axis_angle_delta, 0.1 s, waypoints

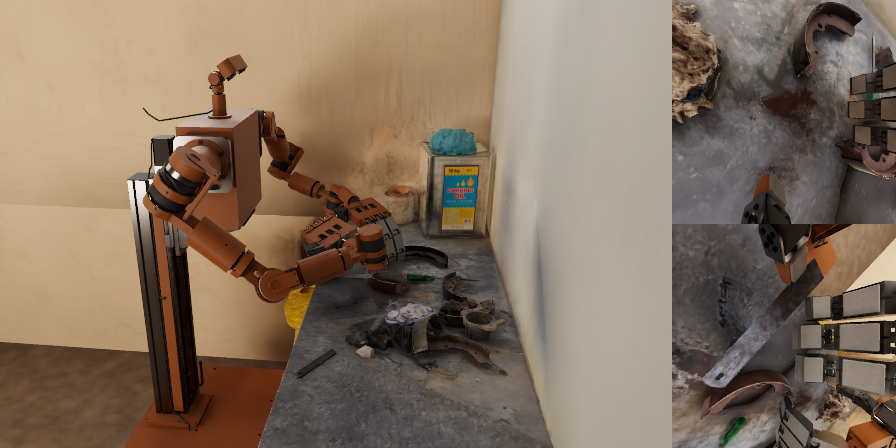R 303 -23 86, 20 3 -98, -23 -97 -8, 21, tips -136 -55 128, -133 -94 126, -95 -107 119, -73 -132 106. L 405 275 39, -9 19 -98, 97 -20 -13, 114, tips -131 42 141, -208 170 106, -182 201 109, -153 225 98. Camera 511 -1715 871, -9 93 -34, 99 10 0

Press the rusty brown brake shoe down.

right position: 2.4 1.0 0.2; rotation: 0.00 -0.01 -1.00 6.5; gripper: 2.1; thumb: 0.0 0.0 0.0; index: 0.0 0.0 0.0; middle: -0.1 -0.1 0.0; ring: 0.0 0.0 0.0
left position: 0.0 0.0 0.0; rotation: -0.42 0.59 -0.68 0.5; gripper: 11.4; thumb: 0.0 0.0 0.0; index: 0.0 0.0 0.0; middle: 0.0 0.0 0.0; ring: 0.0 0.0 0.0
